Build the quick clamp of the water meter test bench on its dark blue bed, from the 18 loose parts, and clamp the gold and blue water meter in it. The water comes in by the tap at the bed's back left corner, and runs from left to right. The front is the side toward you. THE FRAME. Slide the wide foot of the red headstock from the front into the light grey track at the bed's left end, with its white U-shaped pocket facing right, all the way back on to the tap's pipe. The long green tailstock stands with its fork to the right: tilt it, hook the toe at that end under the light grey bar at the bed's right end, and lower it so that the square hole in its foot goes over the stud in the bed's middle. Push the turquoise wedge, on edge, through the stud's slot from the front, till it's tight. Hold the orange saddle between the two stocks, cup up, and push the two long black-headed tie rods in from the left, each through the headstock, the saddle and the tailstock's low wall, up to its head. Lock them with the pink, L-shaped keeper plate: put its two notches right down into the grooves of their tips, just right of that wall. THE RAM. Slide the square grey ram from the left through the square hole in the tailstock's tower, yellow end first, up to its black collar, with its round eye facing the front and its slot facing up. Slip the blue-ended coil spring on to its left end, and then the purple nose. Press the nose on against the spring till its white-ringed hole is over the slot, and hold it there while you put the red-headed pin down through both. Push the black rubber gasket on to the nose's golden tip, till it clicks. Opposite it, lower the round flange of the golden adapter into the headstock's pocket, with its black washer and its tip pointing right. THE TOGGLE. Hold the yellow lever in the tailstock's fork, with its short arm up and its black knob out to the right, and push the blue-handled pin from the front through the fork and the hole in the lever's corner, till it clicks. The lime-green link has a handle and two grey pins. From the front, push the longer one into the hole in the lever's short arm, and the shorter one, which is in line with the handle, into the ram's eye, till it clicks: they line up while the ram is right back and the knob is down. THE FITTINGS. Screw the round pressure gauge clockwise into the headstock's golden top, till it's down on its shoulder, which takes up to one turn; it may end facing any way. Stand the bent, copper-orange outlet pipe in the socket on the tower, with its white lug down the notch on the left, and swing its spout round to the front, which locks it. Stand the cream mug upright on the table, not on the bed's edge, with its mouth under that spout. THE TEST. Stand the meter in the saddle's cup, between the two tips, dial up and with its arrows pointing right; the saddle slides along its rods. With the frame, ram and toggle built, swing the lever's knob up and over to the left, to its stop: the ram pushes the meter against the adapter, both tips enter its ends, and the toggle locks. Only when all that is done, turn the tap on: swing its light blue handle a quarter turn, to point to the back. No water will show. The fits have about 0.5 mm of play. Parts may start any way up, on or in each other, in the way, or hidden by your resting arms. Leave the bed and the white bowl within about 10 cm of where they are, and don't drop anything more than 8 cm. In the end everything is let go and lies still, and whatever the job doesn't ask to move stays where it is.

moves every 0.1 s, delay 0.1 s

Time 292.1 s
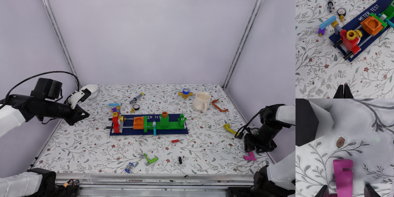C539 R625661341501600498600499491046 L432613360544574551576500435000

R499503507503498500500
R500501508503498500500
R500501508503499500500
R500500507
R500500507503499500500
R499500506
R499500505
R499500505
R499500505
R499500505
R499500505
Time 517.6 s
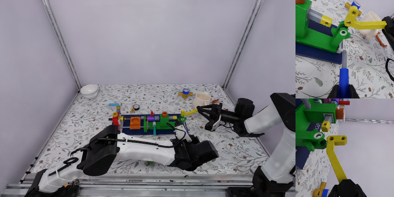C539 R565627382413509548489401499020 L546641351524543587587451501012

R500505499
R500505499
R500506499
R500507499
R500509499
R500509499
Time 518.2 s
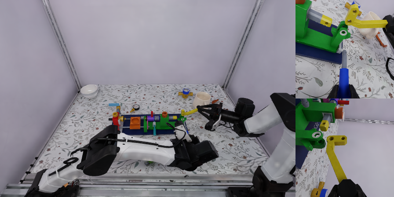C539 R565626382413508548489401497020 L546641351524543587587451501012

R500510499
R500510498497500501490
R500511498497500501490
R500510498497500501490
R500507498
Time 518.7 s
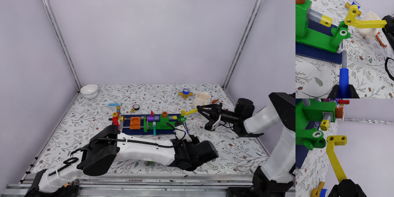C539 R565627382413508548489401497020 L546641351524543587587451501012

R500504497
R500503497
R500503497
R500502498
hold
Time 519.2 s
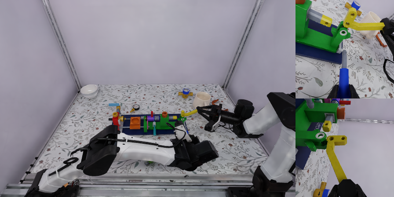C539 R565628382413508548490401498020 L546641351524543587587451501012

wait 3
R500499500
R501498500
R501497500
R501497500
R501496500
R501496501
R501495501
R501494501
R501494501
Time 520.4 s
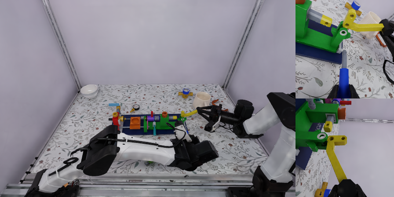C539 R565629382413509548490401499020 L546641351524543587587451501012

R501494500
R501493500
R501493500
R500494500
R500494500
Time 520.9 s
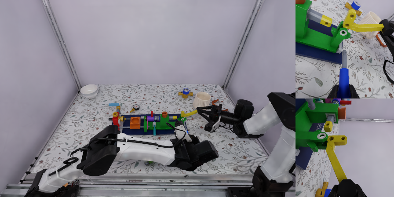C539 R565628382413509549490401500020 L546641351524543587587451501012

R500496500
R500497501
R500498501
R499498501
R500498501
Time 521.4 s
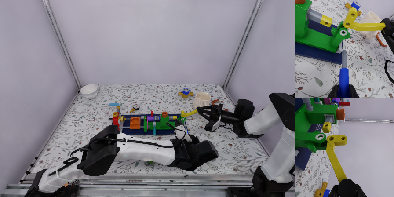C539 R565628381413509548490401500020 L546641351524543587587451501012

R500498502
R500498502
R500498502
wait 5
R500501500
R500502500
R500503500
R500503500
R500504500
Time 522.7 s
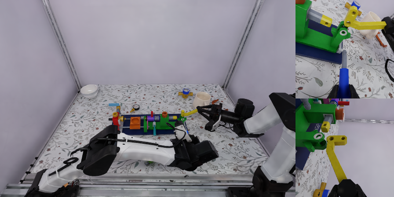C539 R565627382413508548490401499020 L546641351524543587587451501012

R500506500
R500507500
R501508500
R501509500
R501509499
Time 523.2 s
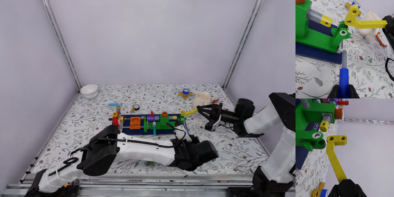C539 R565626382413508548490401497020 L546641351524543587587451501012

R500509499
R500508499
R500508499
R500505499
R500503498
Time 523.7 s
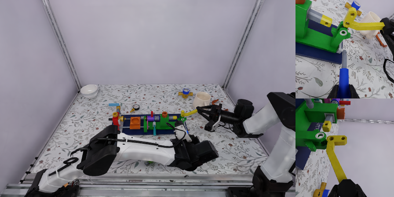C539 R565628382413508548490401498020 L546641351524543587587451501012

R500503498
R500503498
R500503498
R500503498
R500502499
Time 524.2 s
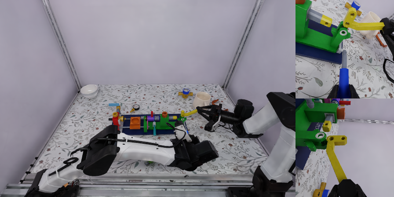C539 R565628382413508548490401498020 L546641351524543587587451501012

R500502499
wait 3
R500500500
R500500501
R500500502
R500499502
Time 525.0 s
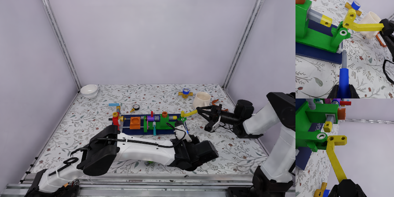C539 R565628382413508548490401498020 L546641351524543587587451501012

R500498503
R500499502
R500499502
R500500501
R500501501
hold
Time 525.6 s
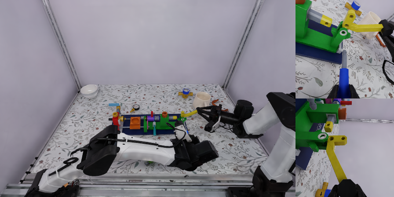C539 R565629382413509548490401500020 L546641351524543587587451501012

hold
hold
R499498500
R500498500
R500498500
R500497500
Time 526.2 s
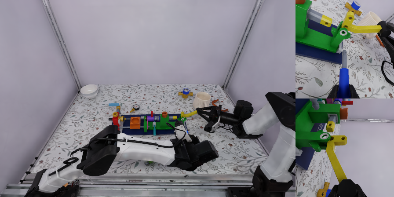C539 R565630382413509548490401500020 L546641351524543587587451501012

R499497500
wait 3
R500500500
R499500499502500499490
R500503499501500499490
R500506499
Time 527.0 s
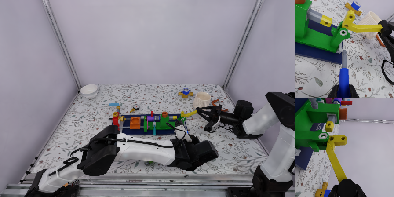C539 R565629382413508548490401498020 L546641351524543587587451501012

R501508500499500500490
R500511499
R500511499
R500508499
R500504499
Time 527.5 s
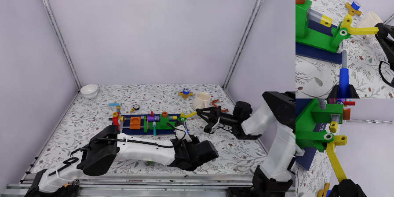C539 R565632382413509548489401499020 L546641351524543587587451501012

R500502498
R500502498
R500502499
R501502499
R501502499
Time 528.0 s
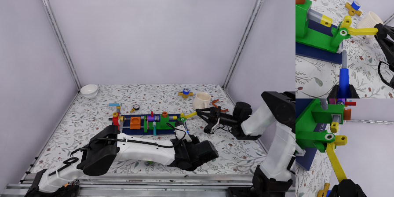C539 R565632382412508548489401498020 L546641351524543587587451501012

R501502499
R500502499
R499502499
R500502499
R500502499
hold
R499502499
hold
L501500507
L502500513
L502500513
L502501517
L502502519
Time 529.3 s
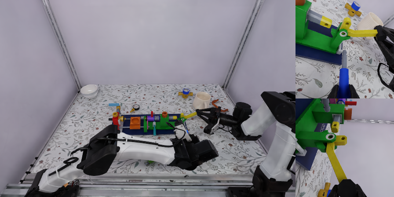C539 R565632382413509548489401498020 L546641352524543587587451501012

L502503519
L502504517
L501505516
L501506514
L500508514
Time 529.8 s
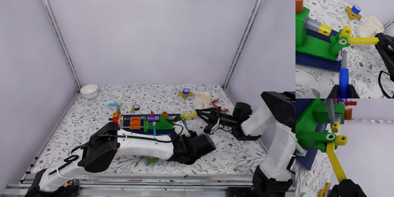C539 R565633382413509548489401499020 L546640357524543587586449501012

L499509513499500502490
L499509510
L499509508
L500509506
L500509505
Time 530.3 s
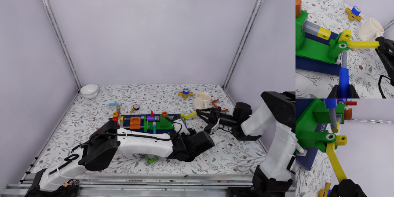C539 R565633382413509548489401499020 L546640359524542587586449502012

L500509505
L500509505
L500510504
L499511502
L499508500
L500503499
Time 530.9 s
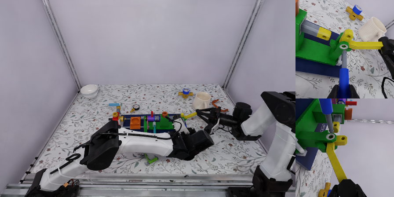C539 R565633382413509548489401499020 L546641361523544587587450502012

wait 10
L501499502
L501499505
L501499506
L500500507
L499501507
L499502507
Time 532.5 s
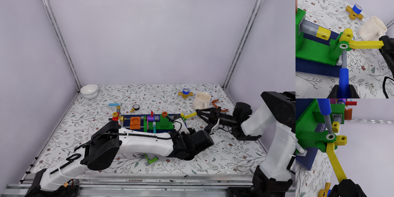C539 R565633382413509548489401499020 L546641361523544587587451502012

L500502506
L500501505
L501501504
L501501504
L501502504
L501501503
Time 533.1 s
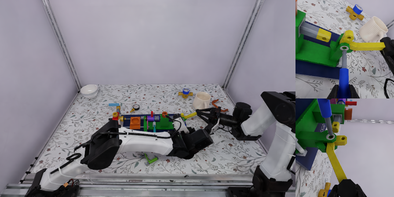C539 R565633382413509548489401499020 L546641362523544587587451502012

L501501502
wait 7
L500500501
L500500502
L500500502
L500500503
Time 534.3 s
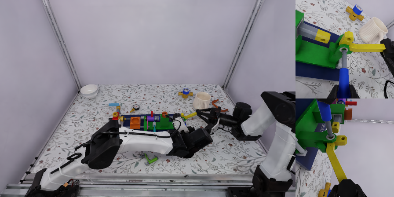C539 R565633382413509548489401499020 L546642363523544587587451502012

L500500504
L499501504
L499501504
L499501504
L499501504
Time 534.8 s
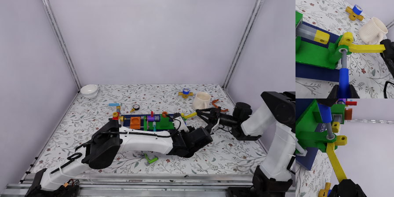C539 R565633382413509548489401499020 L546642363523544587587451502012

L499501504
L499500504
L499500504
L499500504
L499500504
L499500504
L499500503
L499500503
L499500503
L499500503
L499500503
L499500502
L499500502
L499500502
L499500502
L499500502
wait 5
L500499500
hold
L500499500
L499498500
L499498500
L498497500
L499498501
L499498503
L499498504
L499499504
L499499504
L499499504
L499499504
L499499504
L499499504
L499499504
L499499504
L499499504
L499499504
L499499504
L499498504
L499498504
L499498504
L500499501
L500499498
L501500496
L501499496
L501499495
L501499495
L501499494
L501499494
L501499494
L501499494
L501499494
L501499494
L500499495
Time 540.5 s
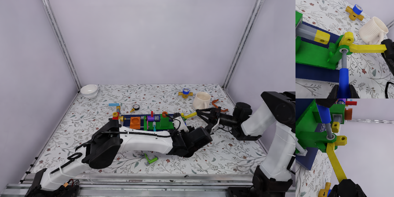C539 R565633382413509548489401499020 L546642364523544587587451502012

L500499494
L501500494
L501499494
L501500494
L501501495
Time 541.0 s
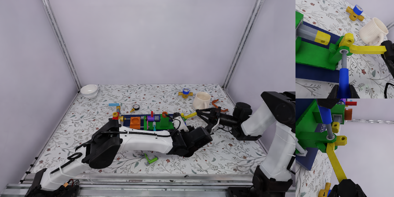C539 R565633382413509548489401499020 L546642364523544587587450502012

L501501495
L501501496
L500501497
L499501498
hold
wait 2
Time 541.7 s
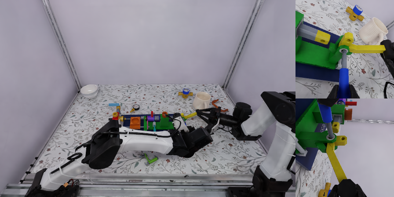C539 R565633382413509548489401499020 L546641363523544587587450502012

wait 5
L500500501
L501498503
L501499503
L501499503
L501500502
L501500503
L501500503
L501500504
L501500504
L501500504
L501500505
L501500504
L501500504
L501500504
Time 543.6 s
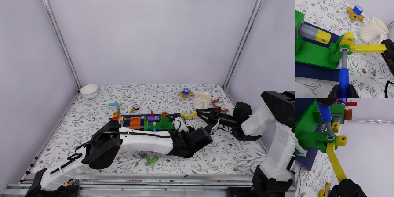C539 R565633382413509548489401499020 L546642363523544587587451502012

L500500504
L500501504
L500501503
L500501503
hold
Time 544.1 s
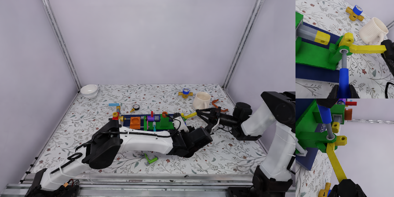C539 R565633382413509548489401499020 L546642364523543587587451502012

hold
L501499498
L501499498
L501499498
L501499498
L501499498
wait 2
L500499501
L499499504
L499499505
L499499506
L499499508
L499499509
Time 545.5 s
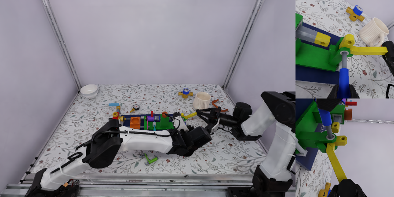C539 R565633382413509548489401499020 L546642365523544587587451502012

L499499510
L499499510
L499499510
L499499511
L499499510
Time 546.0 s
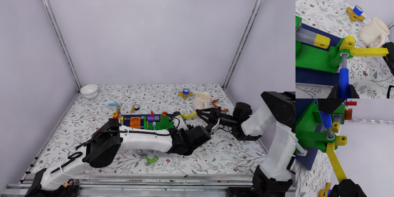C539 R565633382413509548489401499020 L546642366523544587588452501012

L499499510
L499499509
L499499509
L499499508
L499499508
L499499508
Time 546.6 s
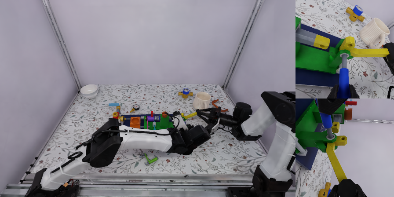C539 R565633382413509548489401499020 L546642366523544587588452501012

L499499508
L499499507
hold
L500500492
L500500491502499503490
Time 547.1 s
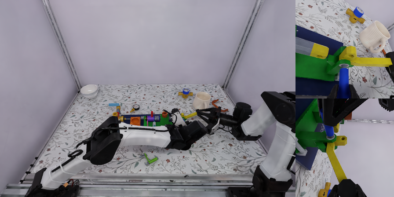C539 R565633382413509548489401499020 L546642370524544586586449502012

L500500491502499503490
R501499501 L500500496501500501490
R502498501 L499500502499500500490
R502498501500500500518 L499500504
R502498501500500500518
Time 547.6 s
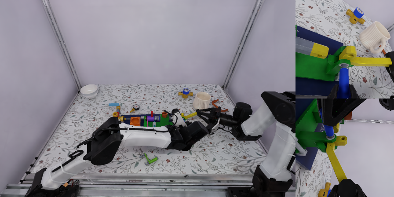C539 R565633382413509548489401499020 L546642370523544587586449502012

R501499501500500500517
R501497502
R501497502
R501497502
R501497502
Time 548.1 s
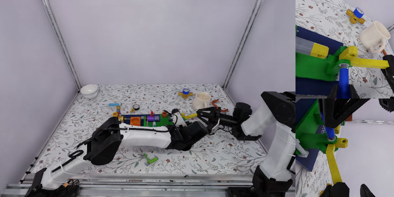C539 R565633381412509547490401500036 L546642370523544587586450502012

R507497497502500499500
R512498491501498499500
R518498487
R519496486
R516496486
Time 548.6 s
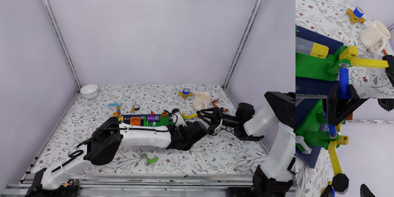C539 R569633380412509547490401500036 L546642370523544586587450502012

R511497488
R509498490
R508498492501499500500
R509498493
R509497493501501500500
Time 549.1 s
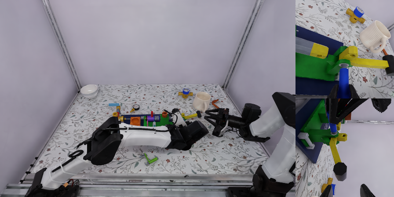C539 R573632377412509546490401500036 L546642370524545586587450502012

R509496494
R507496495
R504497496
R502499497
R501499497
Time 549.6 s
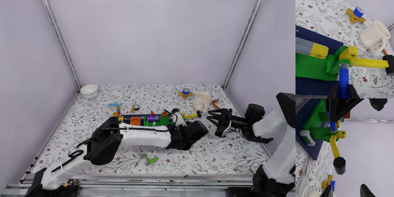C539 R576631376412509548490401500036 L546642370524545586586450502012

R501499497
R501499497
R501499498
R501499498
hold
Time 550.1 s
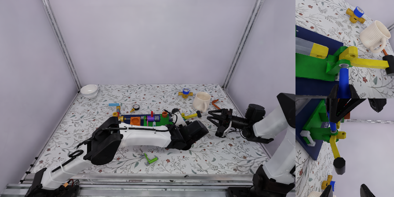C539 R576631376412509547490401499036 L546642370524545586586450502012

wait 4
L499499502
L499499505
L499499507
L498499508
L498498507
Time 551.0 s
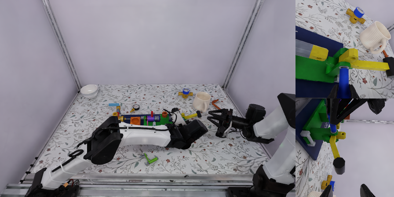C539 R576631376412509547490401499036 L546642372524545586586449503012

L498498506
L496498508502499501490
L495497510502498501490
L494497512502498501490
L493496514503497501490
L493496513503497501490
L493496513503497501490
L493497513502497501490
L493496513503497501490
L493497513503497501490
L494497513502497501490
L494497513502497500490
L494496512502497500490
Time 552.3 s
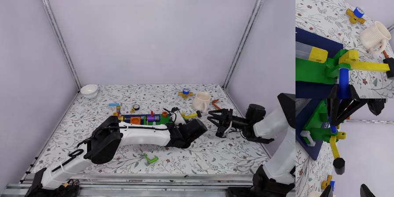C539 R576631376412509547490401499036 L546642372524545586586449502012

L494496512502497500490
L494496512502497500490
L494497512502497500490
L494497512502497500490
L494496512502497500490
L498498505501498500490
L502500498500500500490
L501500499500500500518
L501500499500500500518
L501500499500500500516
L502500495
L505501489
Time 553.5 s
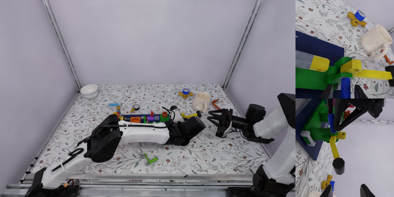C539 R576631376412509547490401499036 L544641375523545587586448504029

L506502487
L505503487
R499494493495498501500 L500501483
R499489486489496503500 L496498478499500502500
R491485479482493505500 L492493474
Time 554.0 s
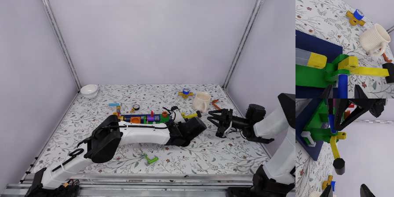C539 R576631375412509547490401501036 L546641373524545586586449502029

R483486476477491506500 L487486474
R475493477471490507500 L486477476500499501500
R470498478468490506500 L488466478501500499500
R467501477467490505500 L484450488501502499500
R467502477467491504500 L478441497501503499500
